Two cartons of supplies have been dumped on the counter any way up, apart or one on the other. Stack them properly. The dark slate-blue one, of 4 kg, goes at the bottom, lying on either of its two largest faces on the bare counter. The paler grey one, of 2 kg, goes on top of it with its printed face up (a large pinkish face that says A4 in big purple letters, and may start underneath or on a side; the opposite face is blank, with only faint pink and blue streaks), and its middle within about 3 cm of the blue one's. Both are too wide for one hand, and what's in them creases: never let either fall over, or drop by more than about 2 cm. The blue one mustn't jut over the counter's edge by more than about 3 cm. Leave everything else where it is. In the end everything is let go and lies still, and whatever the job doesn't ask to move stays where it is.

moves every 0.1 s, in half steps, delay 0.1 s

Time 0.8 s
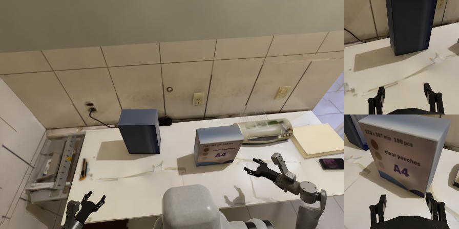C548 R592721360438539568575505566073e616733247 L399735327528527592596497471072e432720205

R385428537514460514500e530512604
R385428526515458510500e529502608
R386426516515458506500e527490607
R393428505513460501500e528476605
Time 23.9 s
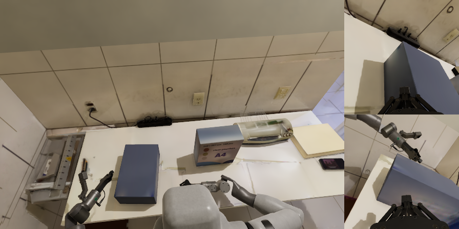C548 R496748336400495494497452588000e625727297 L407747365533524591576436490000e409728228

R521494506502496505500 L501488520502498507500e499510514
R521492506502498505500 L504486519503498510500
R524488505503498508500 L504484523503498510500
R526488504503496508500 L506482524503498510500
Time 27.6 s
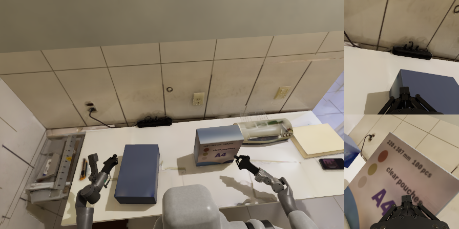C548 R581732377421478558555432549000e633719266 L410735384519525595592461492000e401729242

R588484506502522488500e506474474
R569486505502518488500e505478481
R551488503504512491500e503484486
R530492501501506496500e503490493
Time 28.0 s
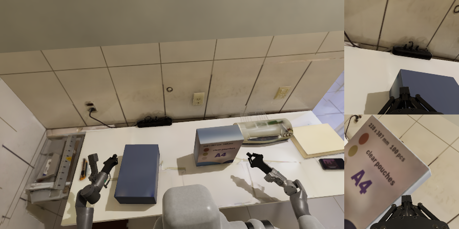C548 R599727379430482569556425536000e634714260 L410735384519525595592461492000e401729242

R513498501e501496496
R504502500
hold
hold
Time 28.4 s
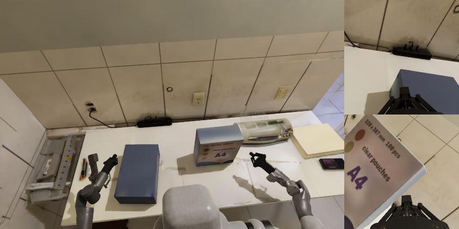C548 R602727379431482570556425535000e634713259 L410735384519525595592461492000e401729242

hold
L506498502500502500500e499502504
L524494511505508504500e501510513
L551490524510514506500e505522526
L579484535517520507500e511532539
L609476540522528511500e514538553
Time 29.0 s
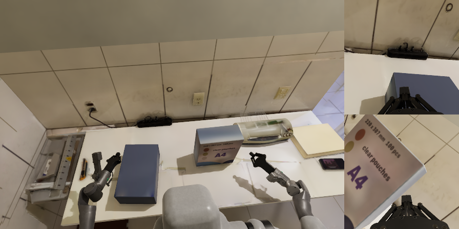C548 R602727379431482570556425535000e634713259 L417734387524522595593466484000e402732246

L634468541525536514500e515540566
L658460540529542520500e516538579
L676454532532546523500e517532588
L691454516533550526500e519524595
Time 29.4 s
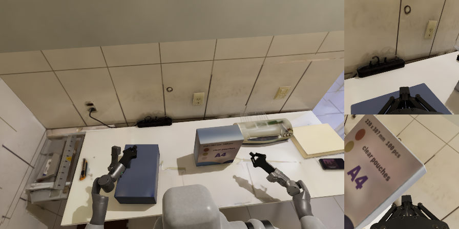C548 R602727379431482570556425535000e634713259 L445727395546509588588486455000e405739259

L694456503533552532500e518514597
L687462489532550534500e518506597
L670468478530546533500e518498593
L646480471526542534500e516492581
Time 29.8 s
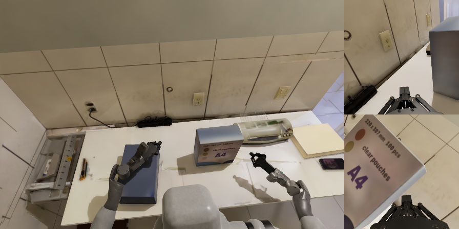C548 R602727379431482570556425535000e634713259 L483720394573506568566519427000e408741277

L619488471523534530500e514488570
L584494477519526522500e510488551
L551500484510516513500e505492530
L519500495502506505500e503496514
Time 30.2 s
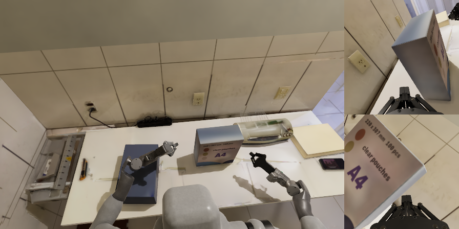C548 R602727379431482570556425535000e634713259 L504718389584512552543542420000e410740289

L505500498
hold
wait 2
R498496512500498496500 L511502504501502503500
R498494523498496493500 L518504509505502504500
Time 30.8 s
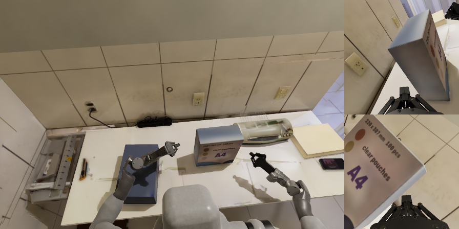C548 R602727379431483570555424535000e634712260 L506718389585514551541543420000e411739291

R495492530498494493500 L522504509507502505500
R495494530498494493500 L522504509505502504500
R495494530499494491500e504504534 L522502511505502504500
R495492528499492491500e502508533 L522504511504502506500
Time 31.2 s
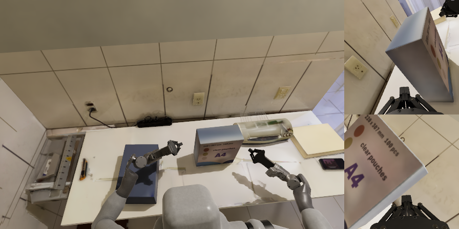C548 R601726384428486568551423538000e637709265 L510719390585514550539547421000e412739294

R499488525501496496500 L517502507505502504500
R497490525502496494500 L517502507505502504500
R496494526500494494500 L520504510505502504500
R497490531499494491500 L524504511505504504500
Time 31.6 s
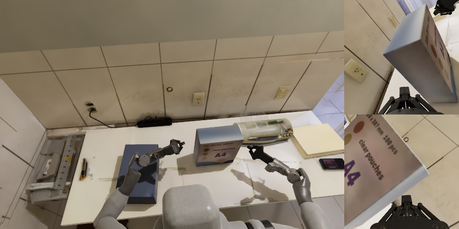C548 R601725389424491565545420541000e637710272 L514720392585516550536552422000e414739298

R495490530499494491500e497508535 L522504511504502506500
R495490530500494494500e493518534 L522504509504502506500
R498486532502494494500 L522504509505504504500
R499488525500496494500 L517504507505502504500
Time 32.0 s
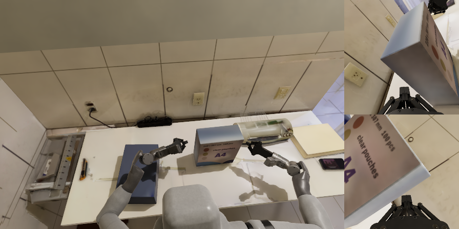C548 R600724394421496561538418544000e637710279 L518721395585517549532556424000e417738301

R499488525500496494500 L517504507505502504500
R495492528500494494500e486528535 L520502508505502504500
R496488533500494494500e482534540 L522504511505502504500
R496482533501494496500 L522504511505502504500
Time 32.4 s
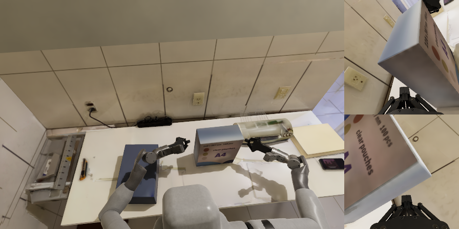C548 R599724399418502557531417546000e635712286 L521722396586518548529560425000e419738304

R498482533502496494500 L522504511504502506500
R498486533500496494500 L522502511506502507500
R497488525500496496500 L519502507505502504500
R486488514 L523502502
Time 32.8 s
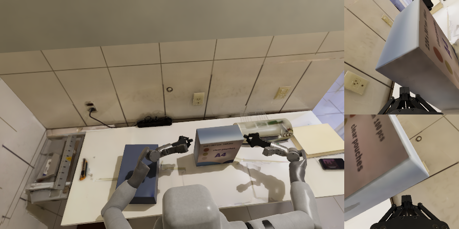C548 R599722405416506554525416548000e633715293 L525722398585520548526564427000e421737307

R475494503 L527500502
R467500496e494516493 L530500501
R480502496e493518497 L519500501
R481500495502496501500 L516500493500504500500
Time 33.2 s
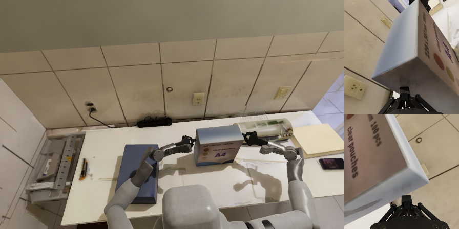C548 R595721406416506554525416547000e632716294 L530722399586520548525564428000e424737309

R477502493500494500500 L520498488501506498500
R475502492500494500500 L524498483501506498500
R475496492502494501500 L528490479501508498500
R471490493504492501500 L532484472501510496500
